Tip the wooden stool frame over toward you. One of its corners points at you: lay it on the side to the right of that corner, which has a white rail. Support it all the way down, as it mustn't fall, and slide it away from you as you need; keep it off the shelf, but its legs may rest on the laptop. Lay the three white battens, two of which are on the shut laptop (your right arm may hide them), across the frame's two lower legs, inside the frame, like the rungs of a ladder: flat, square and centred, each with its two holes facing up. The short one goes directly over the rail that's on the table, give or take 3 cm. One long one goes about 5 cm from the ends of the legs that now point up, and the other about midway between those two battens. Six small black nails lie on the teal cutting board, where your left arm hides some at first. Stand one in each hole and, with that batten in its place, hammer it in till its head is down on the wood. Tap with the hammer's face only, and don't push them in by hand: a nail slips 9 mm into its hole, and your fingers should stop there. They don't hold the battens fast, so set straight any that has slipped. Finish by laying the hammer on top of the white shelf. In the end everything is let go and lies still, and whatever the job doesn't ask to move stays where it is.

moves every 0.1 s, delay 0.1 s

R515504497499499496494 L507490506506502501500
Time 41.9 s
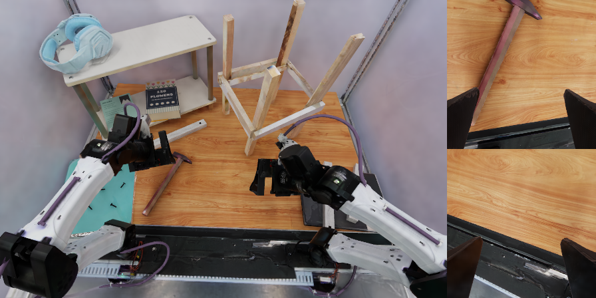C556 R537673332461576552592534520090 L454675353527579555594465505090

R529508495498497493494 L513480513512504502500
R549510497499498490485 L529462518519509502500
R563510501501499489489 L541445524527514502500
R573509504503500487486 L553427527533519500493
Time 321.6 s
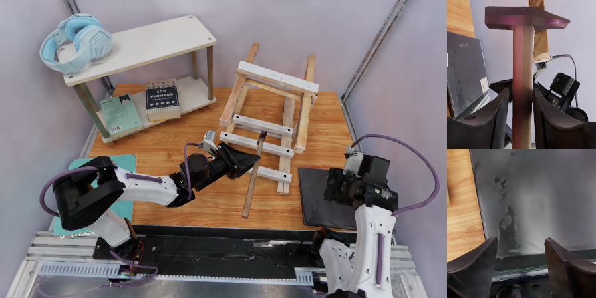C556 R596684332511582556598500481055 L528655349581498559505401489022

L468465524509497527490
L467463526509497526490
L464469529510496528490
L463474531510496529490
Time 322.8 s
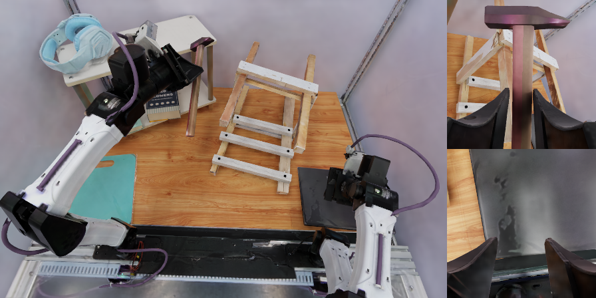C556 R596684332511582556598500481055 L482607388551510586571438466022

L440523566500489540490
L437518565499489539490
L435517565495488537490
L432518565492487535490
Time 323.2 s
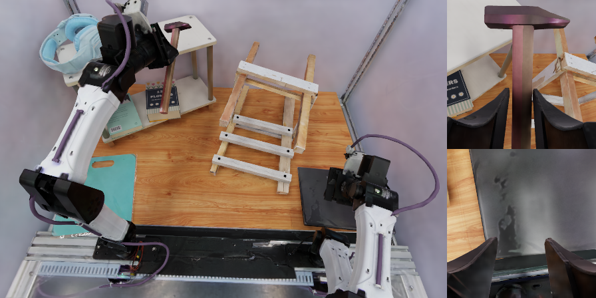C556 R596684332511582556598500481055 L463605407533519592591467475022

L440518560492489530490
L447521554491491526490
L464518544493494518490
L477513536498497512490
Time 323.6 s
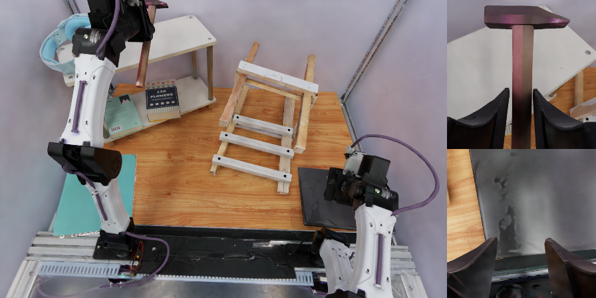C556 R596684332511582556598500481055 L447600423517523596598488486022

L488522522496499507490
L493528513493500505490
L495527510493500504490
L496524511494500504490
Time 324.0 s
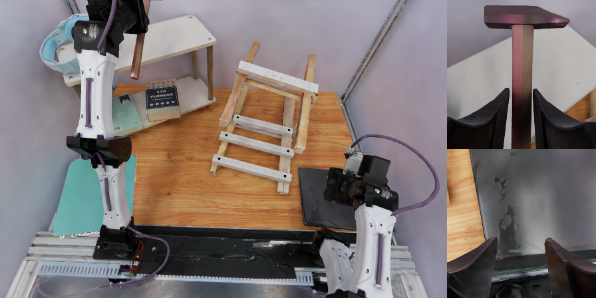C556 R596684332511582556598500481055 L442598430512520597599495488022

L496523512495500503490
L496522512495500503490
L497522512495500503490
L498521511495500502490
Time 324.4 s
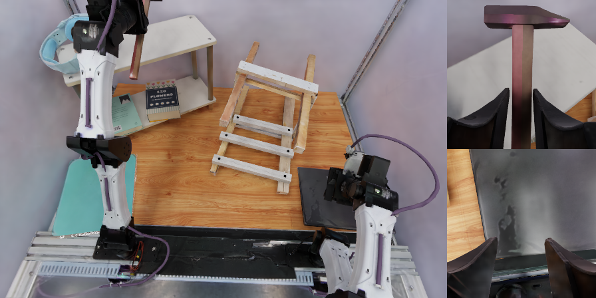C556 R596684332511582556598500481055 L441598430512521597599497488022

L500519509495500501490
L500512505
L500503501
L500496498
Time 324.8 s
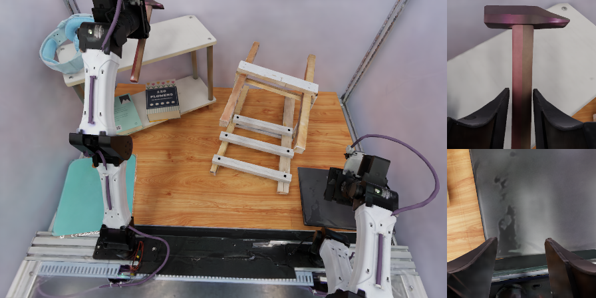C556 R596684332511582556598500481055 L441605433512526596599498489022

L500494497
L500494497
L500494497
L500493497
L500493498
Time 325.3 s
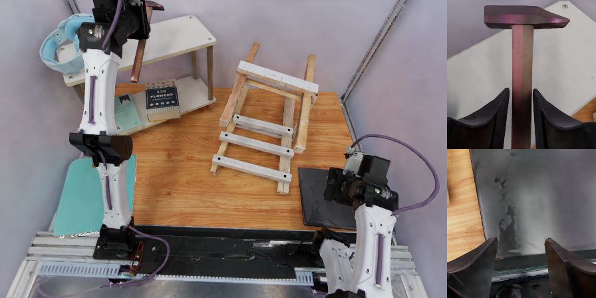C556 R596684332511582556598500481055 L441605433512527596599498489022

L500493498
L500496500
hold
L500502502
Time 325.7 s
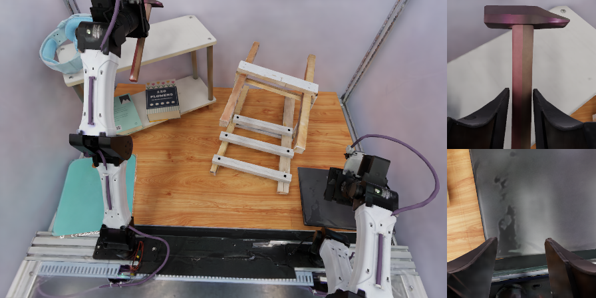C556 R596684332511582556598500481055 L441603432512525596599498489022

L500502502
L500502502
hold
hold
hold
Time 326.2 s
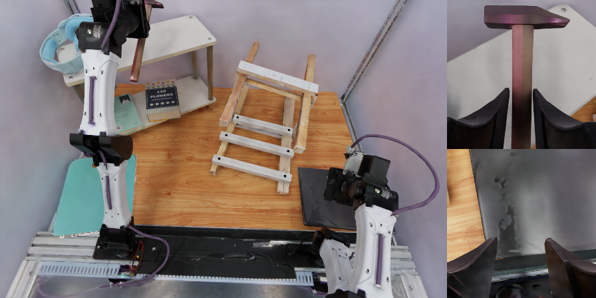C556 R596684332511582556598500481055 L441604433512526596599498489022

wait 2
L501503506
L502507513
L502512518499500501490
L503515521500500500490
L502509516
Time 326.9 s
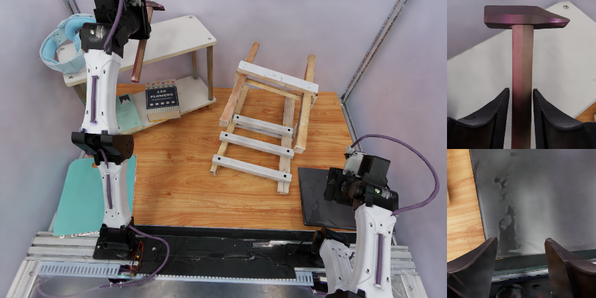C556 R596684332511582556598500481055 L441606435511527596599498489022

L502500510
L501492504504500500490
L501488502505500500490
L501489502505500500490
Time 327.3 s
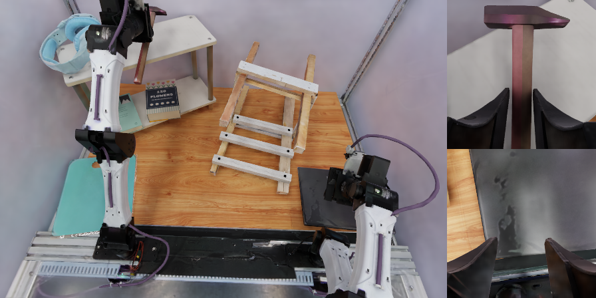C556 R596684332511582556598500481055 L441611438511530595599498489022

L502490501504500500490
L502491501504500500490
L501493500
L501495499
